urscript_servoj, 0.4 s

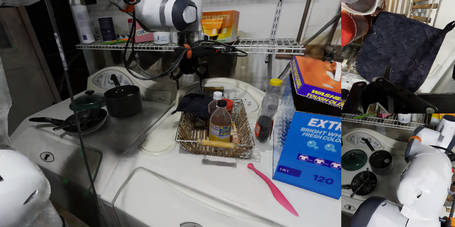R joints -2 12 -7 -102 2 115 -39, 611 -87 174, -2 0 -100, -52 85 1, 85. Camera -18 -371 463, 74 45 -51, 49 -87 -6
servoj([-0.0289, 0.2173, -0.1229, -1.7837, 0.0292, 2.0016, -0.6849])
rq_move(0)

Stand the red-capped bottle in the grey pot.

servoj([-0.0921, 0.3139, -0.1788, -1.6659, 0.0617, 1.9978, -0.5922])
rq_move(1)
